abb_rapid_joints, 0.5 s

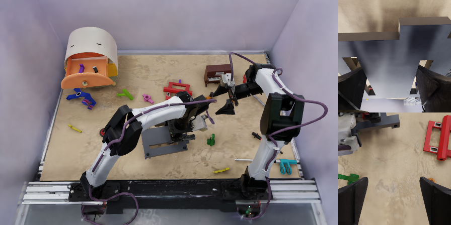R joints -5 112 87 -80 -63 -108, 343 -199 141, -5 90 -44, 100 5 1, 85. L joints -56 127 107 -73 -5 22, 234 2 65, 2 10 -99, -98 -20 -4, 76. Camera -162 13 966, 49 -1 -87, -1 -100 0
T_ROB_R: MoveAbsJ [-4.9,112.1,87.1,-79.7,-62.6,-107.7], vmax, fine, tool0;
T_ROB_R: g_MoveTo 84.7;
T_ROB_L: MoveAbsJ [-56.4,127.4,106.6,-73.2,-4.6,21.6], vmax, fine, tool0;
T_ROB_L: g_MoveTo 76.1;

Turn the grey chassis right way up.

T_ROB_R: g_MoveTo 83.7;
T_ROB_L: MoveAbsJ [-56.4,126.1,106.4,-73.0,-4.6,21.7], vmax, fine, tool0;
T_ROB_L: g_MoveTo 35.1;
